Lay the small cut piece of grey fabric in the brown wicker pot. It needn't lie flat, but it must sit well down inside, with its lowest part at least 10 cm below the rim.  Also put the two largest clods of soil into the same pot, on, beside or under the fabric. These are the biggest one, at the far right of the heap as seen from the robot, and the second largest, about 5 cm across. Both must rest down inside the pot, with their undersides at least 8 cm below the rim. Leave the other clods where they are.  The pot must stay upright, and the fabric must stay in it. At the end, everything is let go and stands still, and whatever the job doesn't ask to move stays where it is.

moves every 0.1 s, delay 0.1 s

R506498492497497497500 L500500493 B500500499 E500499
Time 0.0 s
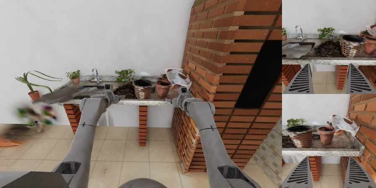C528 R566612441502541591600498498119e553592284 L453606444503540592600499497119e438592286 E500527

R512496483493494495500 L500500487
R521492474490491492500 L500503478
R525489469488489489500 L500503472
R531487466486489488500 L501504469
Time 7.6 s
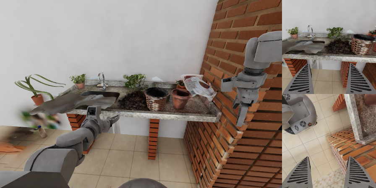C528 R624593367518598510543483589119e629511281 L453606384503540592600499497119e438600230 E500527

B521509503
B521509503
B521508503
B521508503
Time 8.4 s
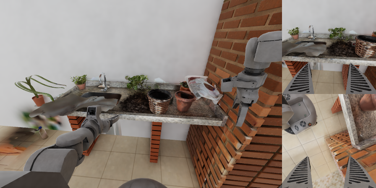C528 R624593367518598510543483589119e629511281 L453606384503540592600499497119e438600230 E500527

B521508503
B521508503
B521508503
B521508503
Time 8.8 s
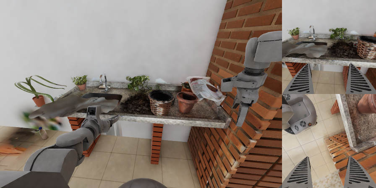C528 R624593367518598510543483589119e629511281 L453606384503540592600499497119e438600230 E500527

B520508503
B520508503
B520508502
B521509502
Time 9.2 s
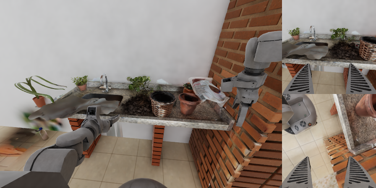C528 R624593367518598510543483589119e629511281 L453606384503540592600499497119e438600230 E500527

B521509503
B521509503
B521508503
B521508503
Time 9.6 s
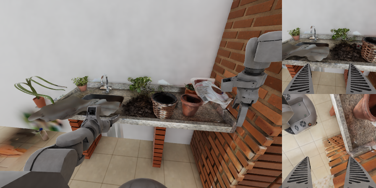C528 R624593367518598510543483589119e629511281 L453606384503540592600499497119e438600230 E500527

B521508503
B521508503
B521508503
B521508503
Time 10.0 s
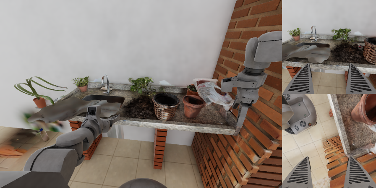C528 R624593367518598510543483589119e629511281 L453606384503540592600499497119e438600230 E500527

B521508503
B521508503
B521508503
B521508503
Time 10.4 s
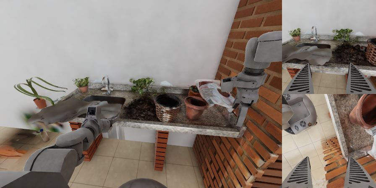C528 R624593367518598510543483589119e629511281 L453606384503540592600499497119e438600230 E500527

B521508503
B521508503
B521508503
B521508503
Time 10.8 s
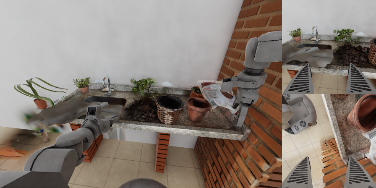C528 R624593367518598510543483589119e629511281 L453606384503540592600499497119e438600230 E500527

B520508502
B520509503
B520509503
B521508503
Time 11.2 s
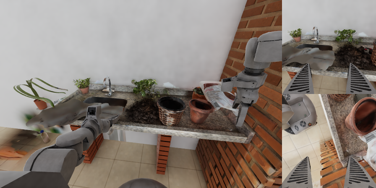C528 R624593367518598510543483589119e629511281 L453606384503540592600499497119e438600230 E500527

B521508503
B521508503
B521508503
B521508503
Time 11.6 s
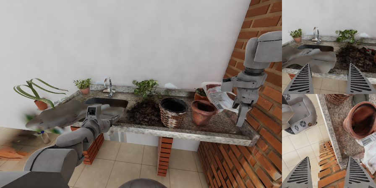C528 R624593367518598510543483589119e629511281 L453606384503540592600499497119e438600230 E500527

B521508503
B521508503
B521508503
B521508503
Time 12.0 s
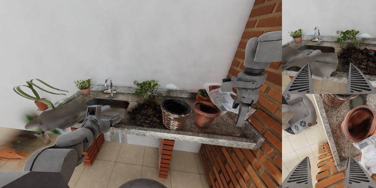C528 R624593367518598510543483589119e629511281 L453606384503540592600499497119e438600230 E500527

B521508503
B521508503
B521508503
B521508502
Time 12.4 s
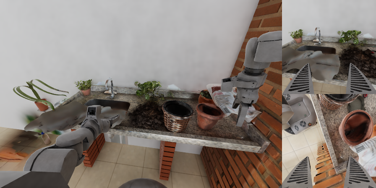C528 R624593367518598510543483589119e629511281 L453606384503540592600499497119e438600230 E500527

B521508502
B521508503
B521508503
B521508503
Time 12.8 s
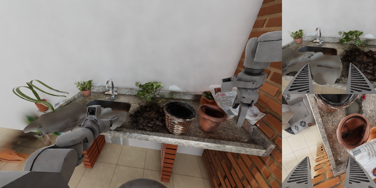C528 R624593367518598510543483589119e629511281 L453606384503540592600499497119e438600230 E500527

B521508503
B521509503
B521509503
B521508503
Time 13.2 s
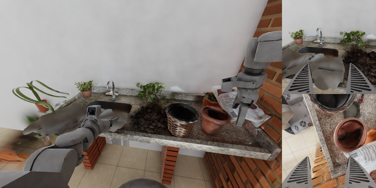C528 R624593367518598510543483589119e629511281 L453606384503540592600499497119e438600230 E500527

B521508503
B521508503
B520508503
B520508503
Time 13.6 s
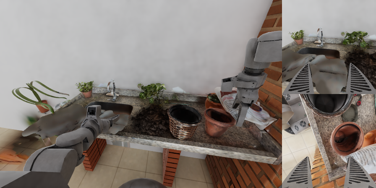C528 R624593367518598510543483589119e629511281 L453606384503540592600499497119e438600230 E500527

B520508503
B521508503
B521508503
B521508503
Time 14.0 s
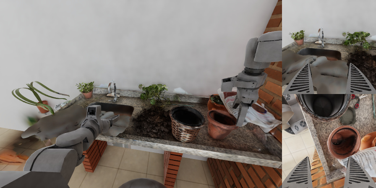C528 R624593367518598510543483589119e629511281 L453606384503540592600499497119e438600230 E500527

B521508503
B521508503
B521508503
B521508503
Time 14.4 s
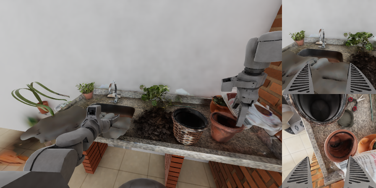C528 R624593367518598510543483589119e629511281 L453606384503540592600499497119e438600230 E500527

B521508503
B521508503
B521508503
B521508503
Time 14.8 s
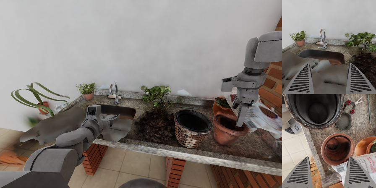C528 R624593367518598510543483589119e629511281 L453606384503540592600499497119e438600230 E500527

B521508503
B521508503
B521508503
B521508503
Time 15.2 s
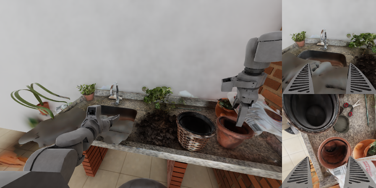C528 R624593367518598510543483589119e629511281 L453606384503540592600499497119e438600230 E500527

B521508503
B521508503
B521508502
B521508502
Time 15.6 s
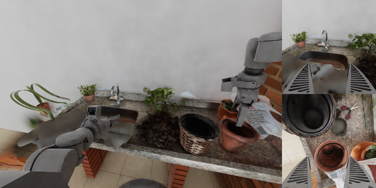C528 R624593367518598510543483589119e629511281 L453606384503540592600499497119e438600230 E500527

B521508503
B521508503
B521508503
B521508503
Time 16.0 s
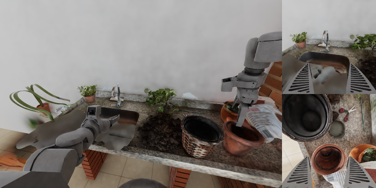C528 R624593367518598510543483589119e629511281 L453606384503540592600499497119e438600230 E500527

B521508503
B521508503
B521508503
B521508503
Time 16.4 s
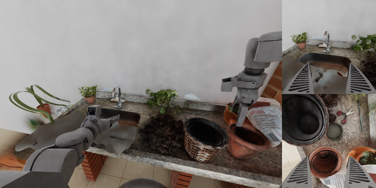C528 R624593367518598510543483589119e629511281 L453606384503540592600499497119e438600230 E500527

B521508503
B521508503
B521508503
B520508503
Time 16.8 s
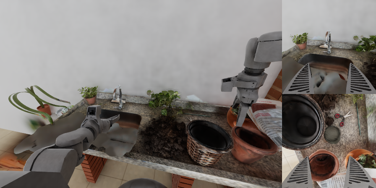C528 R624593367518598510543483589119e629511281 L453606384503540592600499497119e438600230 E500527

B516506502
B511505501
B507503501
hold
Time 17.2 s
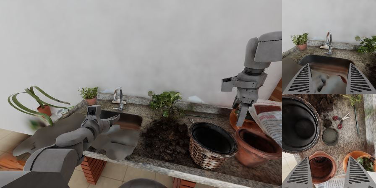C528 R624593367518598510543483589119e629511281 L453606384503540592600499497119e438600230 E500527

hold
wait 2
R502509508500504502488
R504518515501508504488
R507532522500513505471
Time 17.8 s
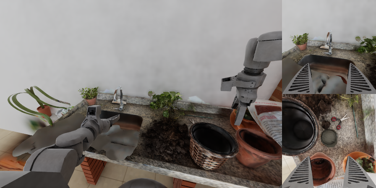C528 R624595369516598511546483587109e628511283 L453606384503540592600499497119e438600230 E500527

R508542526499517506477e485508534
R510550528498519506463e479514540
R510547533499519506476
R507550526498515505474
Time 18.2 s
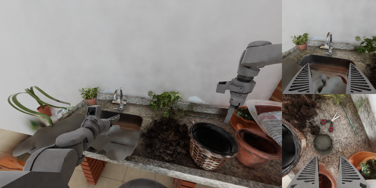C528 R627609382509599509567487573059e622516295 L453606384503540592600499497119e438600230 E500527

R506552517497512504488
R503541508498506503494
R501531502
R499516500
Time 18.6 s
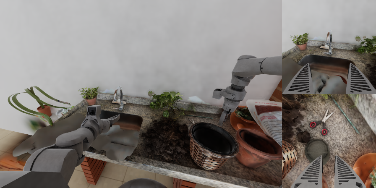C528 R630625389505600506577492563039e615525306 L453606384503540592600499497119e438600230 E500527

R499507500
R498502500
R498502500
R498501500
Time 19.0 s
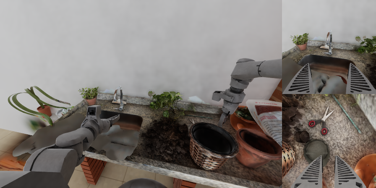C528 R630627389505600506577492563039e614527306 L453606384503540592600499497119e438600230 E500527

hold
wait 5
R500514501500501500500
R501528502
R501539500499501499500
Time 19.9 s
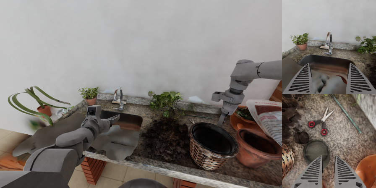C528 R630631389505600506578492562039e613529307 L453606384503540592600499497119e438600230 E500527

R501543500
R500534499
R501524498
R500516500
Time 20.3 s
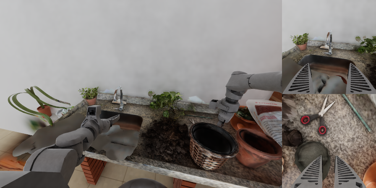C528 R631644390505600506578492562039e609537309 L453606384503540592600499497119e438600230 E500527

R500514501
R499509501499499500461
R499504500499499500461
R499501500500500500481
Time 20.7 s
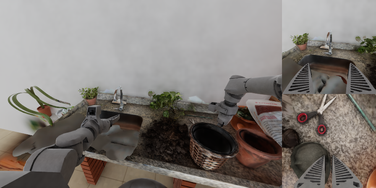C528 R631649390505600505578493562013e607540310 L453606384503540592600499497119e438600230 E500527

R501501499500500500495
R501501499500500500495
R501500499500500500495
hold
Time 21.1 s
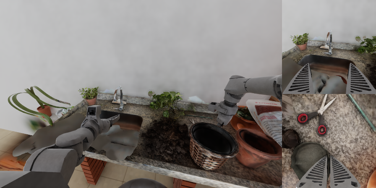C528 R630649390505600505578493562006e607540310 L453606384503540592600499497119e438600230 E500527

hold
hold
hold
R503489503
R505478506
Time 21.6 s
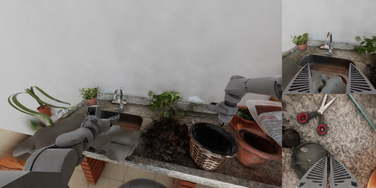C528 R630648390504600505578493562005e608540310 L453606384503540592600499497119e438600230 E500527

R508459508500498499496
R508447508500496498500
R506436509501495499500
R506431508501495499500
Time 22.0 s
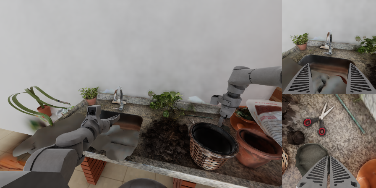C528 R632633391504600504576494565002e609532310 L453606384503540592600499497119e438600230 E500527

R505429507501495499498
R502429506501494499498
R490436495502492499498
R478444483502491499498
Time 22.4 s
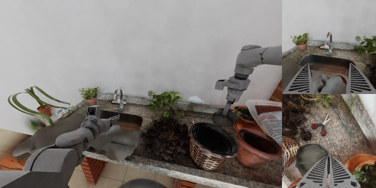C528 R631608392504600505571494571002e612519308 L453606384503540592600499497119e438600230 E500527

R466462469501491500498
R460477463502491499498
R457490458502491499498e520480466
R456494457501492499498e515484471
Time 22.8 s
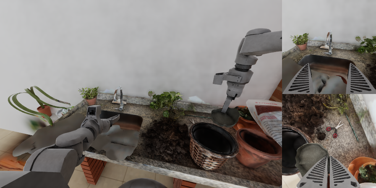C528 R616597379504600506561493579002e621509296 L453606384503540592600499497119e438600230 E500527

R456493462502492500498
R459497462501493500498
R470502469500496500498
R479503480501497499498
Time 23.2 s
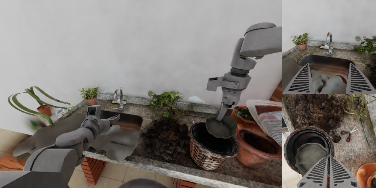C528 R599596363503600507552492585002e626506287 L453606384503540592600499497119e438600230 E500527

R490501491e500493497
R497501496e499492499
R502496503
R502498502
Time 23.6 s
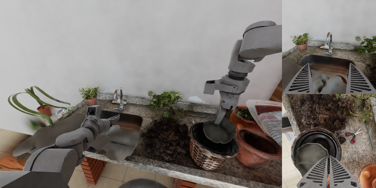C528 R595597359504600508551492586002e626505286 L452606384503540592600499497119e438600230 E500527

R502499501
R502499501
hold
hold
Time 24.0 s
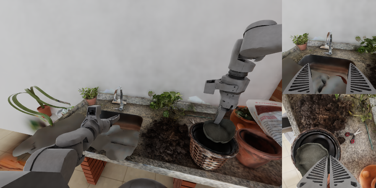C528 R595597359504600508551491586002e626505286 L452606384503540592600499497119e438600230 E500527

R501513501504501498498
R502525502508501495498
R499538495507501495498
R500544493506500495498
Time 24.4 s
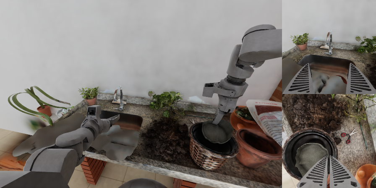C528 R596602362509598518551480584002e627510285 L452606384503540592600499497119e438600230 E500527

R500547491504500497498
R499544494503500498498
R498544494e500513501
R498545493e499507503
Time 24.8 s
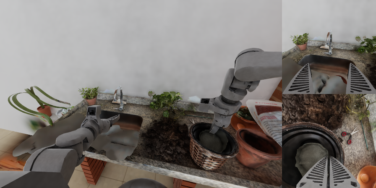C528 R596618362514596525549472582002e628519285 L452606384503540592600499497119e438600230 E500527

R499534497
R498526498
R498522495
R499518494
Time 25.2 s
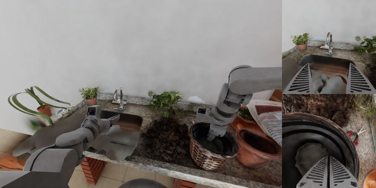C528 R596630362514596525549471582002e628521286 L452606384503540592600499497119e438600230 E500527

R499512494499501500514e498491503
R499507495499501500510e498486504
R499495506501500500508
R499496505
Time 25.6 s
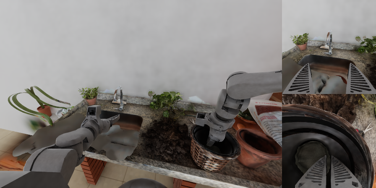C528 R596635360514596524550472582011e627520287 L452606384503540592600499497119e438600230 E500527

hold
hold
hold
R497487496
R496475493
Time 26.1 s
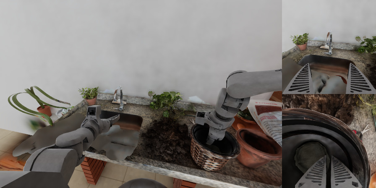C528 R596634360514596524550472582011e627518287 L452606384503540592600499497119e438600230 E500527

R496459495499493499509
R496449498498486498509e502462489
R498447505497481497516e498450490
R495443519498477497512
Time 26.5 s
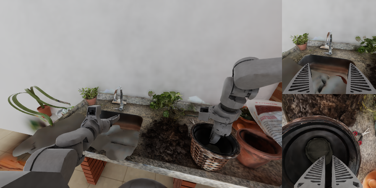C528 R595621355512597519539477589021e628510284 L452606384503540592600499497119e438600230 E500527

R492453523498475497516
R490464525497475497511
R487477528496475497520
R487486530496475497516e488491518
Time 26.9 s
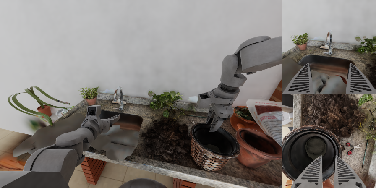C528 R590605363509598518505482598041e624494284 L453606384503540592600499497119e438600230 E500527

R484496531496475497520e487501524
R480503531495476498513
R480506531494476498518
R481507532494475497513
